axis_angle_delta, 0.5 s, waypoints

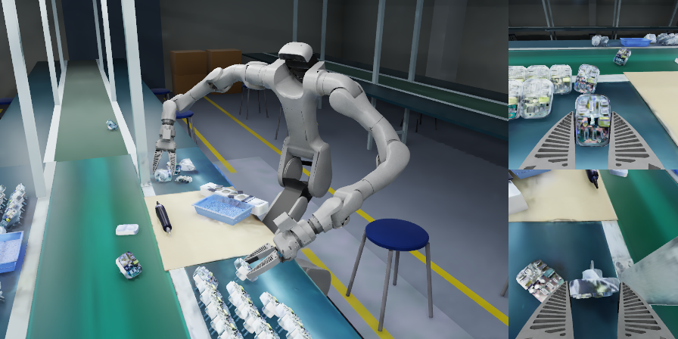R 35 -654 43, 44 31 -84, 74 -66 15, 85. L 421 236 40, 73 -49 -48, -55 -83 0, 61. Base. Camera 1379 1072 840, -72 -61 -34, -65 76 0

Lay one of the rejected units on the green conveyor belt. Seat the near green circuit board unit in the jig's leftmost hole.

right position: 0.0 0.0 0.0; rotation: 0.10 -0.82 0.57 0.2; gripper: 7.8
left position: 0.0 0.1 0.0; gripper: 5.4
base: 0.0 0.0 0.0
